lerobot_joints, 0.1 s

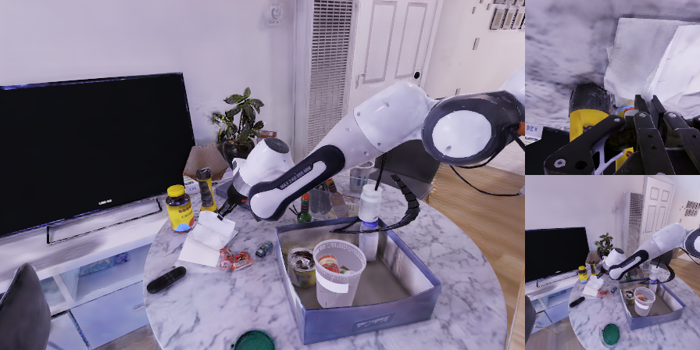R joints 7 72 9 -60 -7 170 -8, 869 203 82, 56 20 -81, -35 94 -2, 8. Camera 238 598 591, 66 -61 -45, -69 -72 -3
{"j1.pos": 6.6, "j2.pos": 72.2, "j3.pos": 9.2, "j4.pos": -60.4, "j5.pos": -7.5, "j6.pos": 169.8, "j7.pos": -8.2, "grip.pos": 10}

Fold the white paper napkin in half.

{"j1.pos": 5.8, "j2.pos": 75.3, "j3.pos": 10.7, "j4.pos": -56.7, "j5.pos": -7.1, "j6.pos": 171.4, "j7.pos": -9.3, "grip.pos": 0}
